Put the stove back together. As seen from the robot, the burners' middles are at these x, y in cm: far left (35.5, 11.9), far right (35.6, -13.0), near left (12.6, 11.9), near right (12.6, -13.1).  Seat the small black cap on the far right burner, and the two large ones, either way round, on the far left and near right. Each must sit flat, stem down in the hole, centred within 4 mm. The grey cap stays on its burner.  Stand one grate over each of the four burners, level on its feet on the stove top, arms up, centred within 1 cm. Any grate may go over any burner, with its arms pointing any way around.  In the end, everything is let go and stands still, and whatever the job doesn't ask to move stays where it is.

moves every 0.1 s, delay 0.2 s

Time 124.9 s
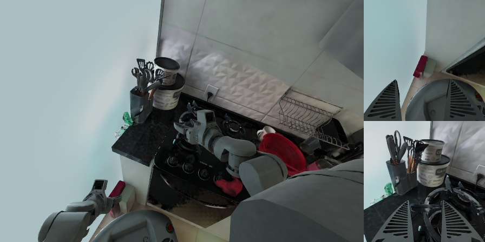C544 R529622369468553578591496540075e574595224 L453714310498591542600500505119e448604199 E474548

R570550486492502500490e518483480
R588550477492503500490e521478475
R598541469493504500490e523475474
R595527466494504499490e521475477
R579514468496503499490e517479482
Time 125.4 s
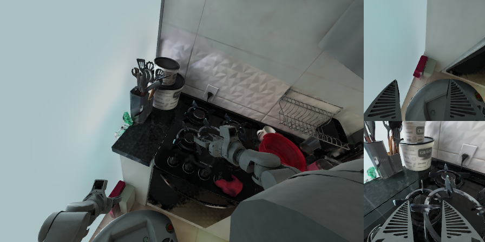C544 R567641362472561574593500536075e581589218 L453714310498591542600500505119e448604199 E474548

R549506477497502500490e510486489
R519503489e504494495
R502501497
hold
hold
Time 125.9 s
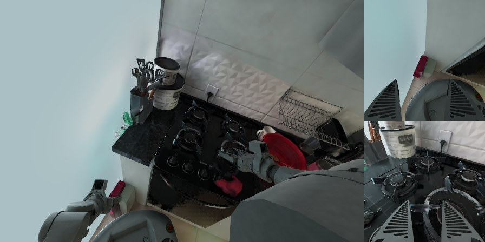C544 R589645354475565572594500533075e587582212 L453714310498591542600500505119e448604199 E474548

hold
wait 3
R499506500
R499512500
R498516501
R499515502
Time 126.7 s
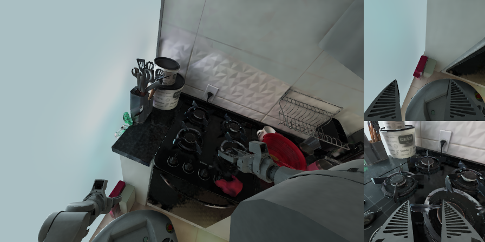C544 R589647353474565572594501533075e587582212 L453714310498591542600500505119e448604199 E474548

R499514503
R499512503
R499509503
R499507503
R499505502
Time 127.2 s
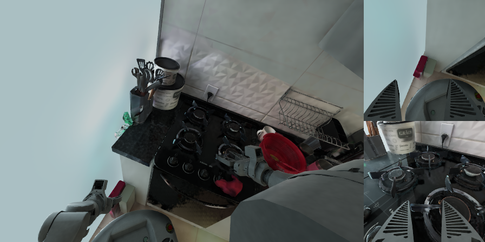C544 R589653353474565571594501533075e586583213 L453714310498591542600500505119e448604199 E474548

R499503502
R499503501
R499503501
R499503501
R499504501
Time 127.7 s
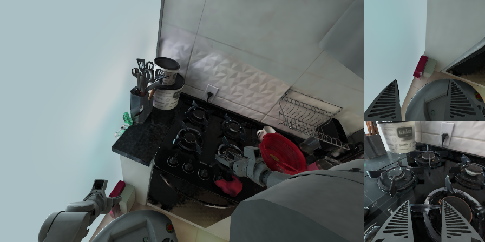C544 R589655354474565572594501533075e585584213 L453714310498591542600500505119e448604199 E474548

R499503501500500499519
R500502501500500499519
R500501501500500500516
hold
R499502500
